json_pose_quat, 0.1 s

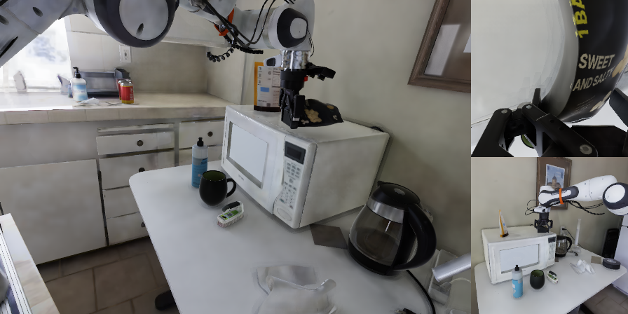R 779 -124 332, 8 -5 -100, -61 -79 -1, 81. Camera 69 -517 526, 71 60 -38, 67 -74 9
{"arm": {"position": [0.779, -0.124, 0.332], "rotation": [0.008, 0.945, -0.324, 0.046], "gripper": 0.081}}

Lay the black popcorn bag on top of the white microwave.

{"arm": {"position": [0.786, -0.117, 0.319], "rotation": [0.003, 0.953, -0.300, 0.047], "gripper": 0.080}}
